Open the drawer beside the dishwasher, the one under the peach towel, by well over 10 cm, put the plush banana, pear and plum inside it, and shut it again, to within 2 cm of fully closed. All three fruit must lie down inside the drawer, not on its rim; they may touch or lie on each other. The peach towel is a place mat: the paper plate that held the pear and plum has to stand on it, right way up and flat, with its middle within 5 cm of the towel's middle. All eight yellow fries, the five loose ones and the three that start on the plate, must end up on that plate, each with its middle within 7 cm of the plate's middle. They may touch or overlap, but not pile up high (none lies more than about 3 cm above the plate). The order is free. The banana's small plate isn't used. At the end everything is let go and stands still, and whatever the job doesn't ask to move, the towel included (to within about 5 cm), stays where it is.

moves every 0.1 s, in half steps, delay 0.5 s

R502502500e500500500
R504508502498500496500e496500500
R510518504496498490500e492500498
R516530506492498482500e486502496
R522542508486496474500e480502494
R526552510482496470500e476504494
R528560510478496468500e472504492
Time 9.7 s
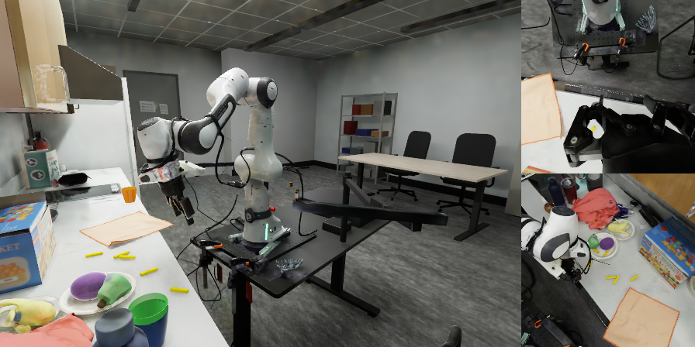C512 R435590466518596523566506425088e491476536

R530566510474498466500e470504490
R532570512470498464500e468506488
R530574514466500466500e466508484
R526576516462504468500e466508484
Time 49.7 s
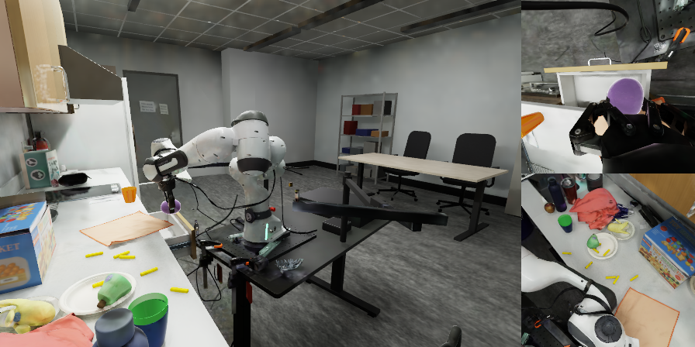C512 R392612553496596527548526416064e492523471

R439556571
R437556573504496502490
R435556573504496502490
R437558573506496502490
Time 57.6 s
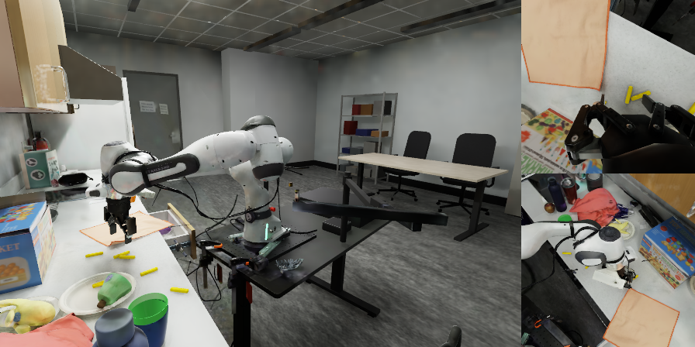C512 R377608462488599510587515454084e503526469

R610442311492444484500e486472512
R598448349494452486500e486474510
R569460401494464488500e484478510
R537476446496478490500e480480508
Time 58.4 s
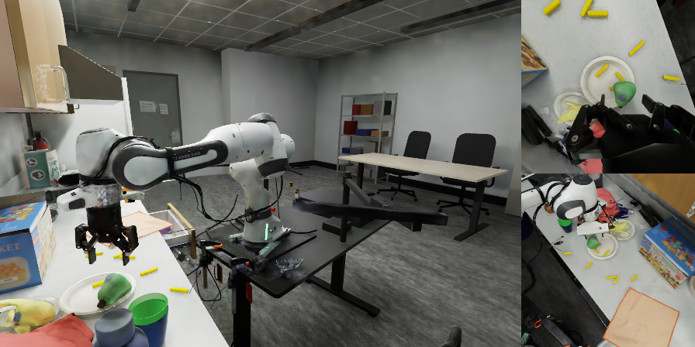C512 R403597405497600501600503502084e505524471

R506494490496494492500
R506494492498494494500
R504494494498496496500
R504496496
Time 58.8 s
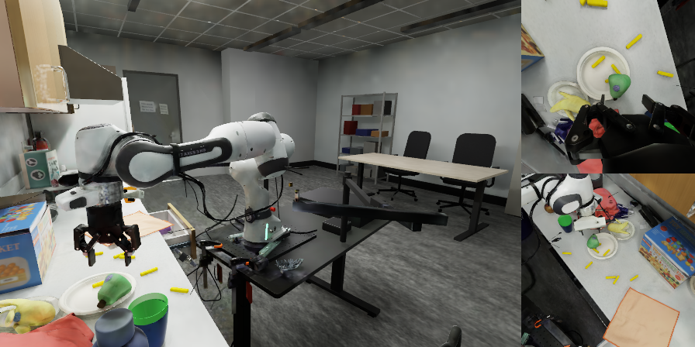C512 R404595404497600501600503505084e504524471

hold
hold
R500506502
R498506502
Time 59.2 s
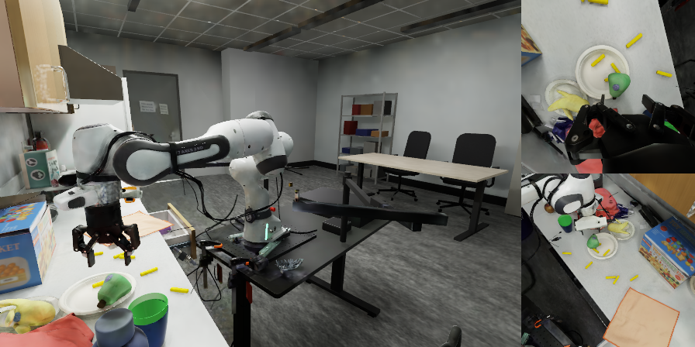C512 R404595403500600500600500508084e503522471

R496504502
R496502502
R496502502
R496502502
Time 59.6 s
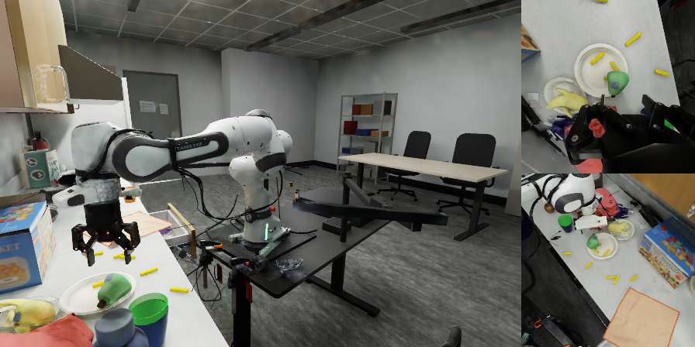C512 R405594402501600499600499508084e502521472

R496502502
R496502502
R496502502
R496502502
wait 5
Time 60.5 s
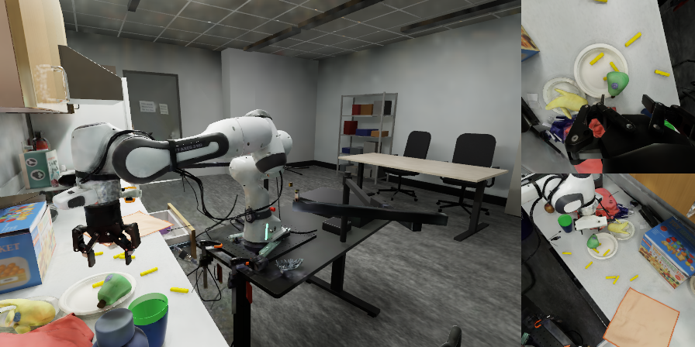C512 R405595402501600500600499508084e502522472

hold
hold
hold
R502506500500498500500
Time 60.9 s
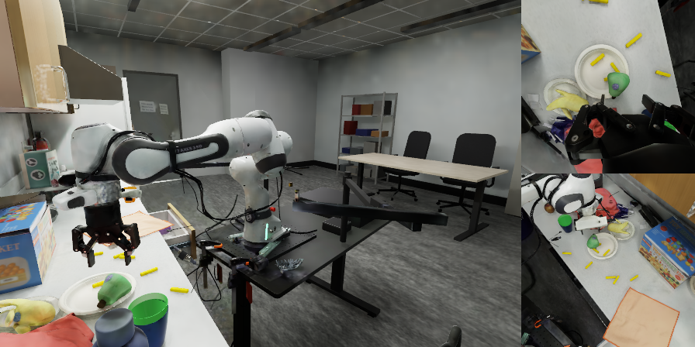C512 R404595403500600500600500508084e502522471

R502512502500496500500
R502540510500490500504
R502564516498484498500
R502582518498480498500
R502576516496484498500
R502566510496488500500
R504554504496494500500
R506546500494496500500
R506540498494498500500
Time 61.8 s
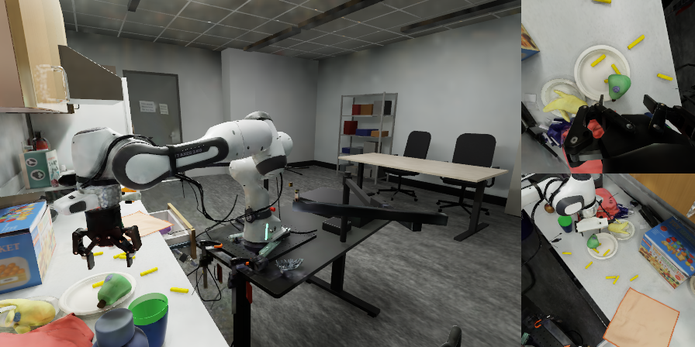C512 R404599404500600501599500512088e503524471

R506534500494498500500
R504530500494498500500
R504528500494498498500
R504528500494498498500
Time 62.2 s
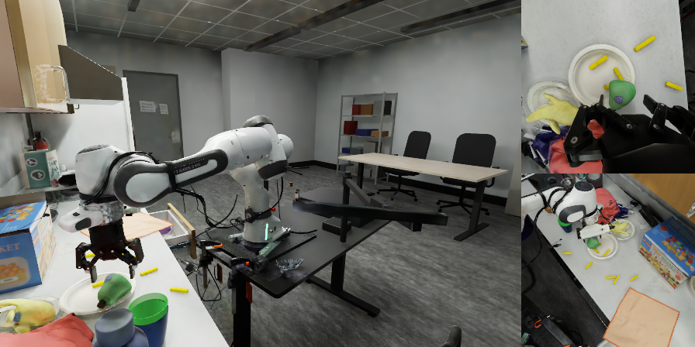C512 R404608406500600502599499517088e503527469

R504528498
R504524498
R502518498
R502512498
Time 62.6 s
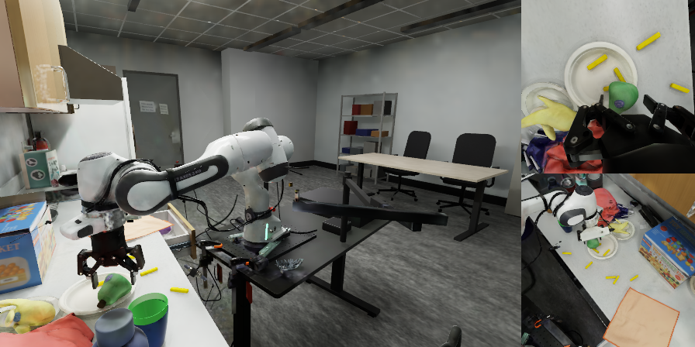C512 R404613406500600502598500517088e504528469

R502510498
R502508498
R502508498
R502506500
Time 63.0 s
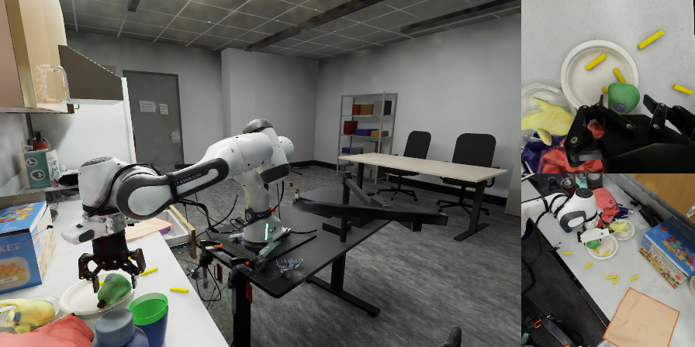C512 R404615406500600502598500517088e504529469

R504504500
R504500500
R506496498
R506494498
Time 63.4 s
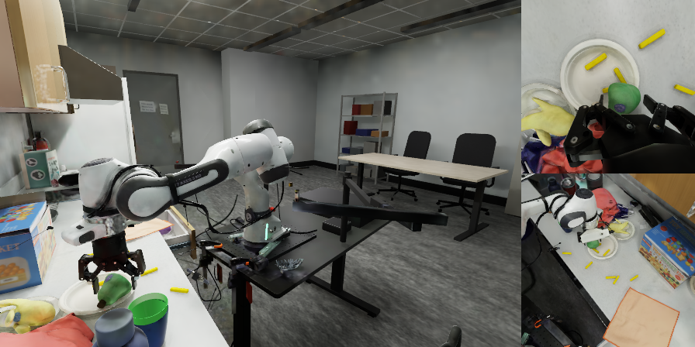C512 R404616406500600501598500518088e504529468

R506494498
R504496500
hold
hold
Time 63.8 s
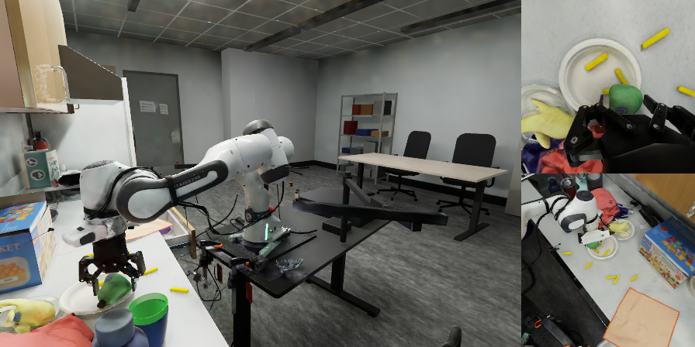C512 R404617406500600500598500518088e504530468

hold
hold
hold
hold
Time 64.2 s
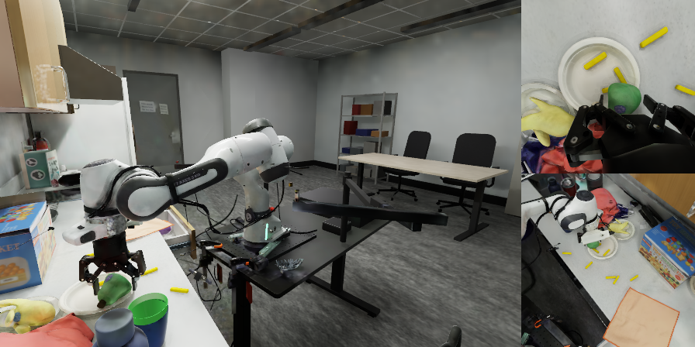C512 R404616406501600499598499518088e504529469

hold
R498500502502500502460
R498500502502500502460
R498500502502500502460
R498500502502500502460
R498500502502500500460
R500500502502500500460
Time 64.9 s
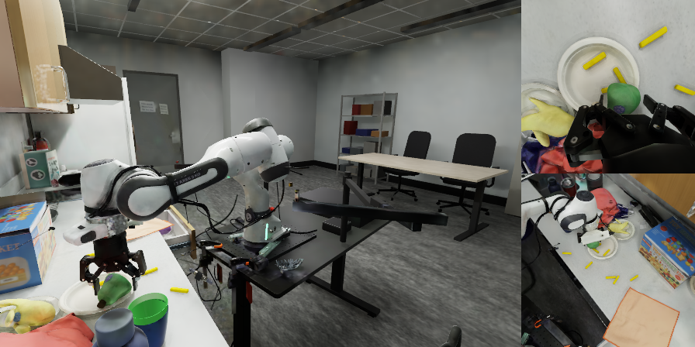C512 R405617406501600499598499518086e504528469

R500500502502500500460
R500500502502500500460
hold
hold
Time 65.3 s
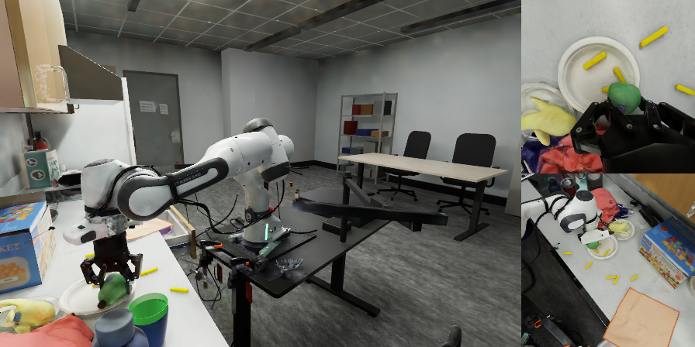C512 R404616405501600499598500518059e504528469

hold
hold
R500460502
R500418504
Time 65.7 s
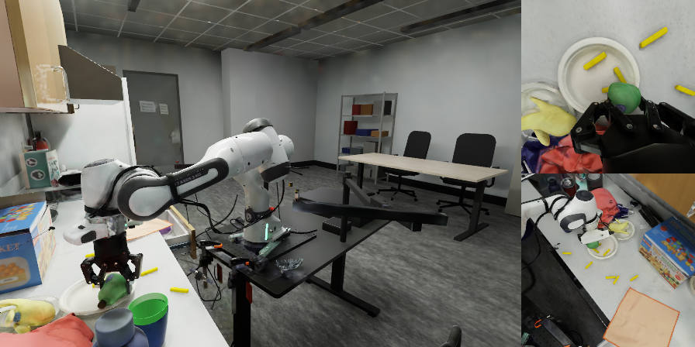C512 R404616406500600499598500519059e505528469

R504386520
R510370532
R514402526496502496490
R516442518496502494490
R516480508496502494490
R514498504
R512502502
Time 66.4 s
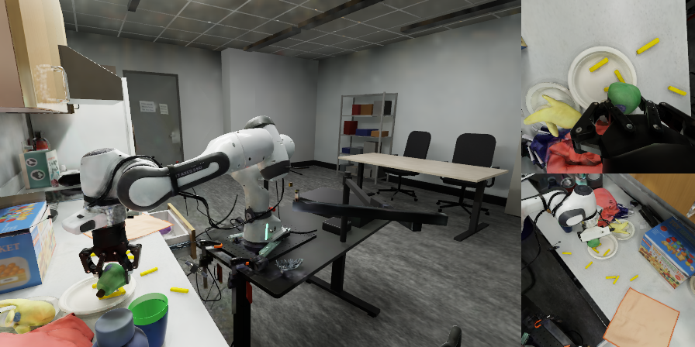C512 R403607408498600502598502519059e505526470

R512500500
R510498498
R506496498
R504494498
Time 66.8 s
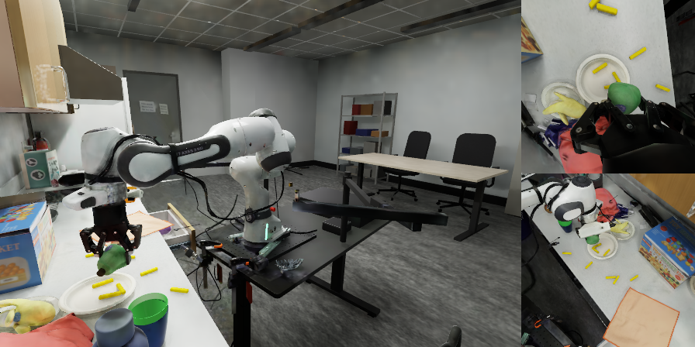C512 R403598411499600500598501518059e507521473

R502494498
R502496498
hold
hold
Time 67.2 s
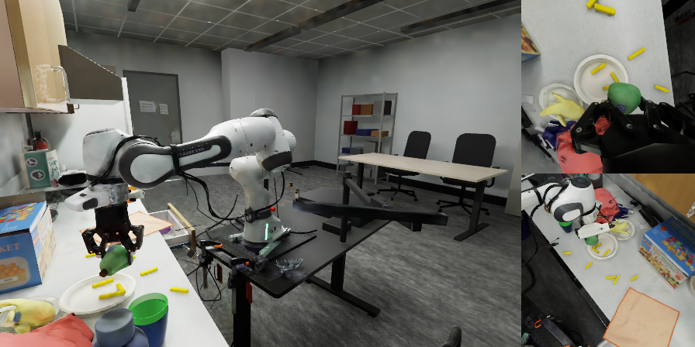C512 R405598411500600501598500518059e507520473

hold
hold
hold
R486506516502504500490e496502498
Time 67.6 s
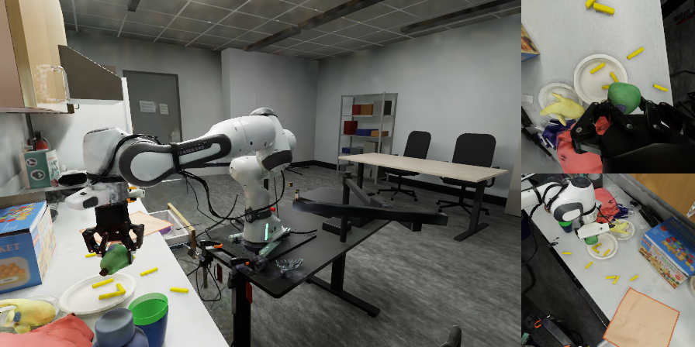C512 R405598411500600500598500518059e507520473

R453516561502518502490e492502498
R408528635506538506490e484504496
R363538722508560510490e474506494
R384528689508550510490e478506494
R379530745510562514490e474508494
R392530799514574518490e476512492
R421520739514560518490e488514492
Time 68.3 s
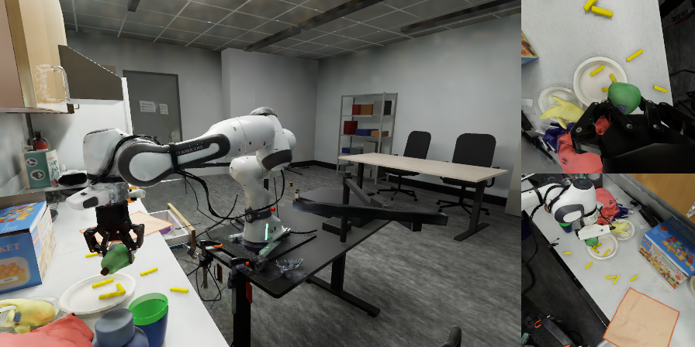C512 R403599415501600500599499514059e506519473

R438520797516570518490e484516492
R462506700514548516490e492516492
R479504764518564520490e488518490
R506502808520576520490e484518490
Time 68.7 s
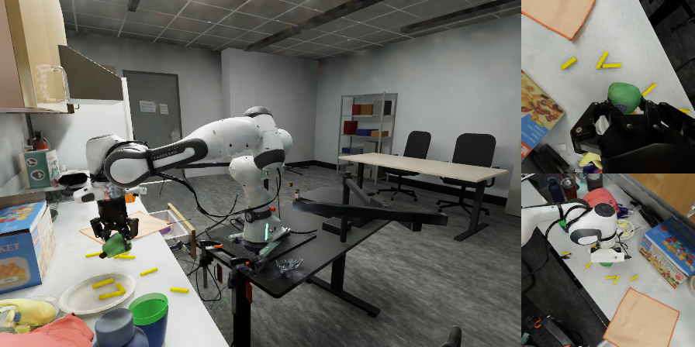C512 R387605447500600504599500485059e501519473

R507496750518560518490e488518490
R535494764520562518490e482518492
R551488743520560518490e484516492
R561484727520558518490e488518492
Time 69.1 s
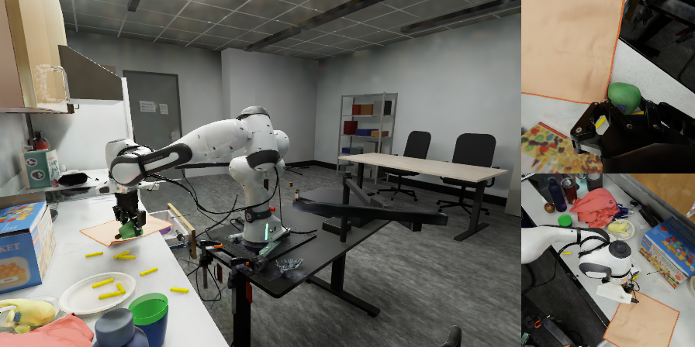C512 R380610486499600510589505455059e497519473

R550480675516546516490e492518492
R521476606514528514490e496516492
R491472550510514512490
R474470520510506512490
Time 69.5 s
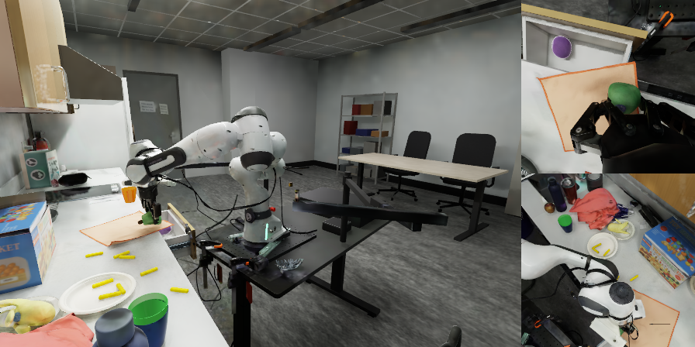C512 R385613526500599517569512429059e494519473

R470468514508502512490
R470468514508502512490
R470468514508502512490
R474472510508500510490
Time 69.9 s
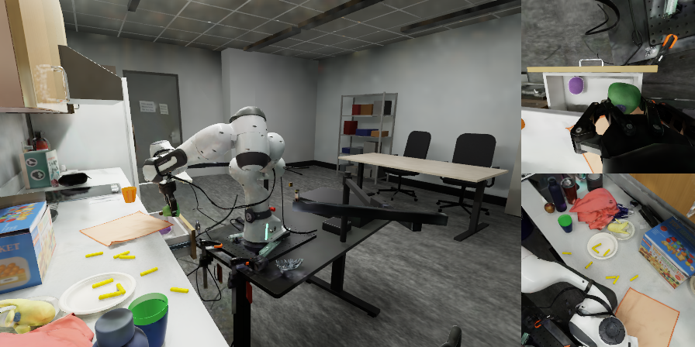C512 R397614550503598521551517416059e492519473

R482480504506500506490
R490490500
R496496500
hold
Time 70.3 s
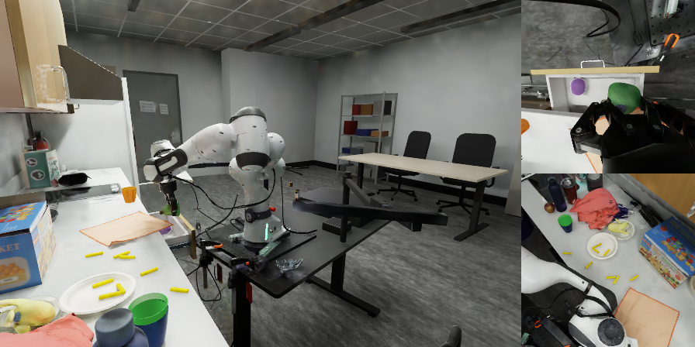C512 R395613552500597523550520416059e492520472

hold
hold
R502504498
R502504498
